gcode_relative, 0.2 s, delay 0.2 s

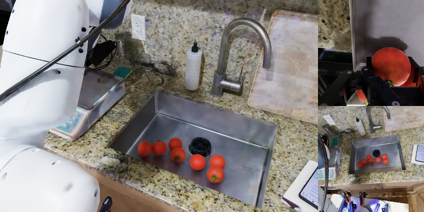R 522 480 262, 2 48 -88, -98 -14 -10, 55. Camera -92 -307 825, 66 41 -63, 53 -85 0

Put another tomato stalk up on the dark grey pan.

G91 G1 X0.5 Y-0.3 Z-0.3 A0.0 B0.0 C0.0 S14.0
